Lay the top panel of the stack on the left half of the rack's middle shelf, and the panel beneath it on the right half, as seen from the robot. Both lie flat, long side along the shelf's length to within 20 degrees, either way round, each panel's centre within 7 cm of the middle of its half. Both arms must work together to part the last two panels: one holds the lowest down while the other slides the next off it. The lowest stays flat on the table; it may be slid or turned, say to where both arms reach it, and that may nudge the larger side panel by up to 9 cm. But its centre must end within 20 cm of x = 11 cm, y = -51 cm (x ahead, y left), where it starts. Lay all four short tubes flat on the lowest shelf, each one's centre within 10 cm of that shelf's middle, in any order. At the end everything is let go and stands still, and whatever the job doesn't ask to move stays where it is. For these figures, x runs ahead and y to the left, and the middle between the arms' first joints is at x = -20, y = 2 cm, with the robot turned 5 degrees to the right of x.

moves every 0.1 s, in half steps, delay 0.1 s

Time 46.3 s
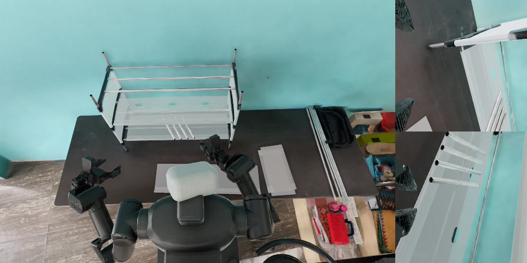C560 R507802401464554576591502542029e571787288 L379799372530560574593499462093e404786261

R631518452496512499514
R632520456496512499509
R632530458498512498513 L524504499502504500495
R632528465500512502509 L551508498502508500495e507496474
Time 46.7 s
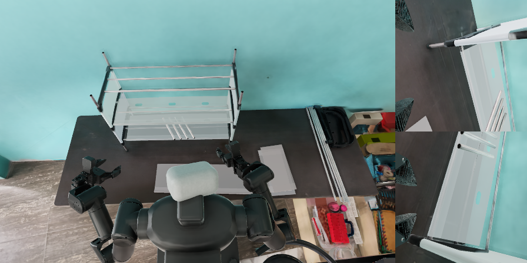C560 R532805393469555577593503536043e582782271 L380799372531560574592500462092e405786260

R634542464500512502513 L595518495502516498486e521498463
R639546469502514502509e510462408 L623524491502522498488
R637552470502514502512e496470419 L643526491505524495481
R633552472503514504508 L645528490505524495487
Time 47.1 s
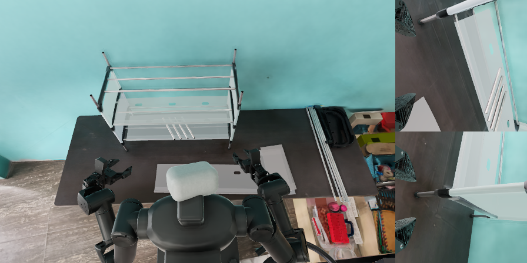C560 R558812388474552581596504528056e587775254 L401803371541557571587500450077e410785254

R634552474505514503512 L645528488504524497481e515486454
R636552474505514503509 L647526490504524497487e497482456
R634552474503514504512 L648528486504526497481
R634548476505514503508 L648528486503526495487
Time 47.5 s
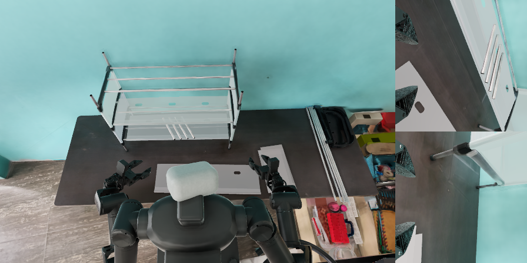C560 R583821384479547586598506521068e585772247 L429808369552554566578501437058e414784247

R634546476507514505512e482514504 L646528486503526495481
R634548476505514505508e485520515 L649526488503526495486e477494499
R629542481505514505511 L645526488503524495481e467496509
R623538483507514503508 L640526483504524497487
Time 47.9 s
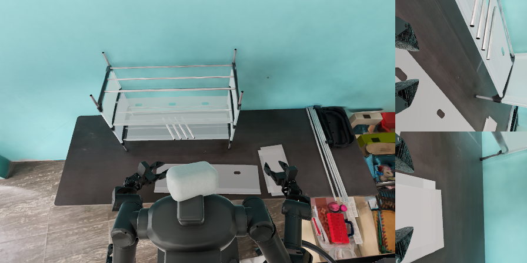C560 R608829380485542589599509513080e584774248 L457813368563551558567501426038e414784247

R593530487505510503508 L608518488504520497488
R565522491503508504505 L576512490502514498493
R532506497 L534508497e486500513
R510502498 L514502499e485498507
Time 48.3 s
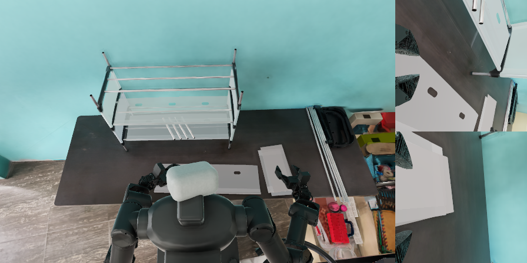C560 R622834378489540591599510507088e585775253 L472815366569549553560502420026e412784249

hold
hold
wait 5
R500514500 L523504491500504500500
R500530500 L548508484500508500500
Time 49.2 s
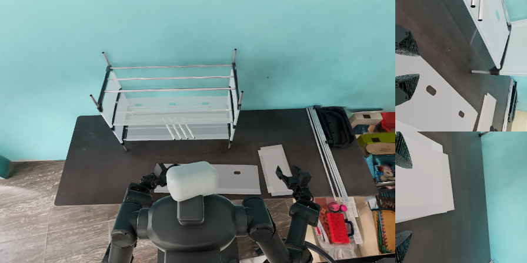C560 R623834378489539591599510507088e584776254 L474816366569550552559502419026e411785251

R498538498 L588514470500518500493
R496532499 L613518462498522500493e496512531
R473518497 L632520456498526500489e503516542
R448510494 L633520454500528502493
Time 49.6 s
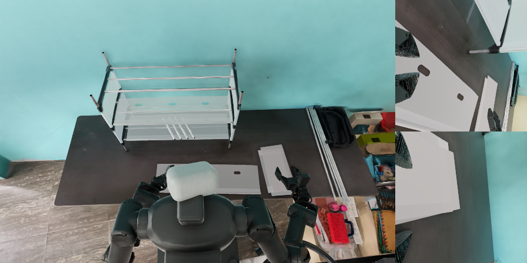C560 R621839378490539592599510507088e582778254 L493820360575551542548501412019e412787256

R429508492498502500500 L635520452500528500491
R427508491498504500500 L637518453498526500494
R422508490 L635518454498526500494
R424506489498502500500 L638516455500526500500
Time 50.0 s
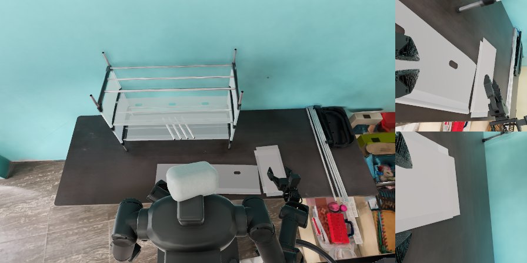C560 R608839377492539592599510505088e576778249 L520824351581552527531501405009e418790265

R424508489498504500500 L633522460500522502492e546514566
R422508490 L630524465500520500494e551510567
R427506491498502500500e490488471 L618530478500514500500
R431506490498504500500e501484473 L610536489500506500500
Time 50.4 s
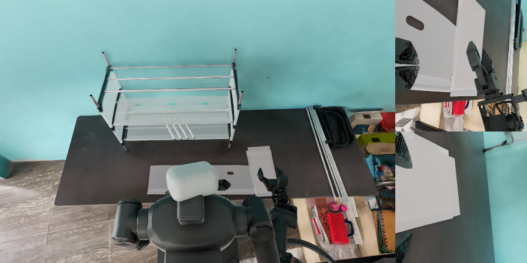C560 R594839376495539592600509501088e571778243 L544830345583553517519501402000e428793276

R458482492 L585530495
R485454495 L564522495e529498541
R506462499 L533510499e505498534
R504486499e517488494 L508504500
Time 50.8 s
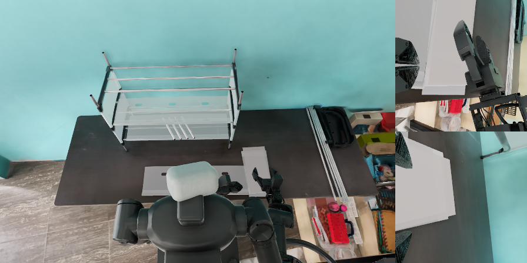C560 R589833376495539592600510501088e572775239 L558834344584552516519501402000e436793281

R501504496e514492499 L500502500
R497504496
R497506496
R500504498
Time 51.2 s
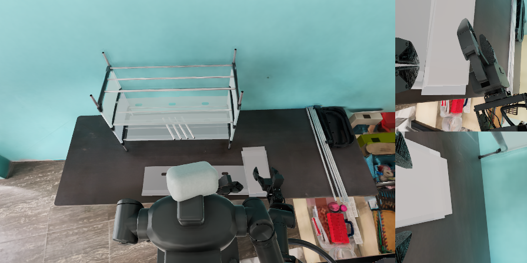C560 R589833376495539592600510501088e573773238 L557835344583553516518501402000e436793283

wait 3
R497500484496508511500
R494496469494516522500
R489484447491530537487
R487480429489540547487e467460439 Le481498526
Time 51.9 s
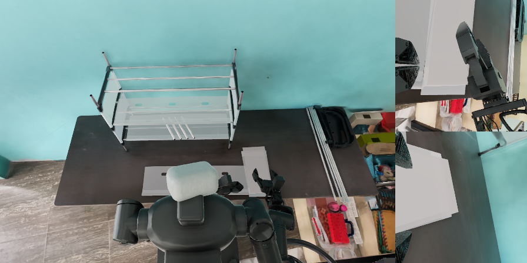C560 R588833370500544590596525488086e569771233 L557834344583553516518501402000e436793284

R486476421488544551480e466450436 Le476498534
R483482416486544552486 L495502503
R483484416487544554490
R485488415489546553500e455446448
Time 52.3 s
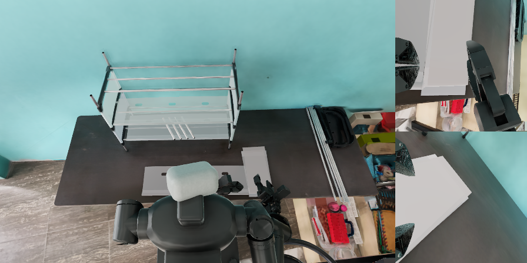C560 R585830354509554584571556457067e560763222 L558834344583553516518501402000e433792287

R489498417488546551507e468442454 Le481496528
R480512414485544554508 Le478496533
R481514416485544554516 L496502503
R483510418487546554512e501432465
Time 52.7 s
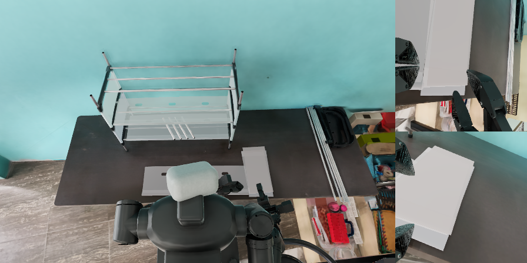C560 R583831337512566574527570434074e553753215 L557834344583553516518501402000e433792290

R485522438489538545515e512452477 L520506506
R483530459489528537510 L540510514
R495546507494518522507 L549510520e532488546
R505560546498508511500e547560537 L547510521e529486551
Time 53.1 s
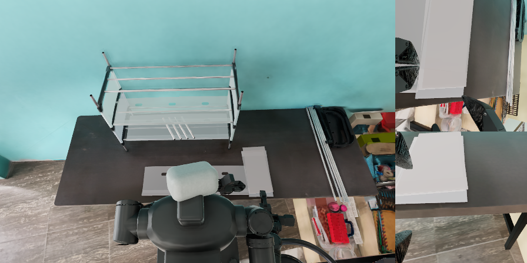C560 R581837328510574566493567426089e555749213 L564836346584552516519500402000e436791293

R505552562e564558544 L524516516
R501542553 L509520504
R498532529 L498522500
R500522512e540506516 L500518502e490494522
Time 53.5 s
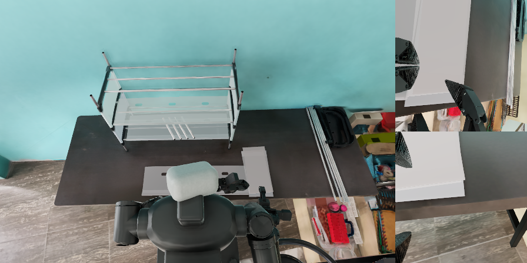C560 R582847338508574567491567426089e563757219 L567839348584552516518501402000e439790298

R501516504e549492510 L498514502e487494527
R494514501 L493514504
R496510499 L490512502
R498504498e511498504 L490512502
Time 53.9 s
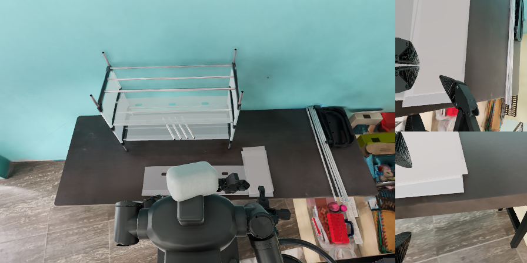C560 R582849338509574567491568427090e568758221 L568839348584551516518501402000e438789300

R498504498e511498502 L490512502
L492512502
L492512502
L492512502
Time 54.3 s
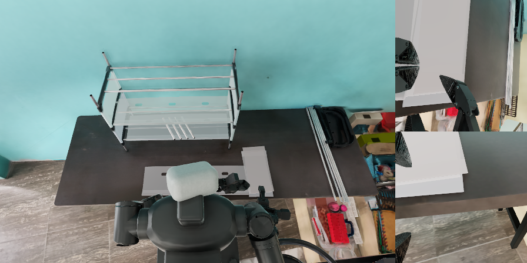C560 R582849339509574567491568427091e569757221 L568839348584551516518501402000e438789300

L492510502
L492510502
L492510502
L492510502
L492510502
L492510502
L494510501
R500504500 L494510501
R500508500 L494508501
R511506496 L494508501
R523506493e538484506 L494508501e490494519
R534504489498502498507e546480507 L494508501e488494523
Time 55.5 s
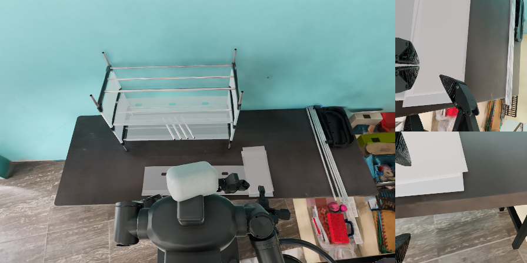C560 R582849339507573568490568428093e571757221 L568839348584551516519500402000e438789301

R542504485 L494508501
R542504485 L494508501
R546504484 L494508501
R546504484 L494508501
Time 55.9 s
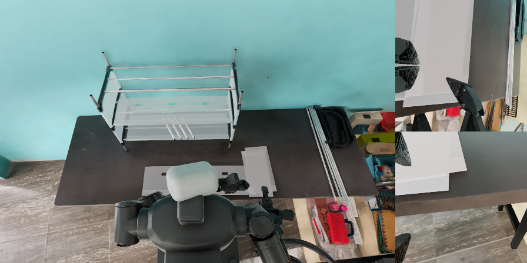C560 R588849338507573568490568427093e577754222 L568839348584552516518501402000e437788304

R546504484 L494508501e491494518
R538504488 L494508501e490492522
R538506488 L496508501
R540504486 L496508501
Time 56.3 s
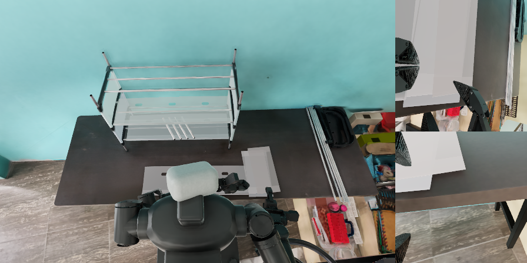C560 R592849337507573568490568428093e579752223 L567839348584552516518501402000e436787306

R546504484 L496508501
R546504484 L496508501
R546504484 L496508501e493494516
R548504484 L496508501e494492520
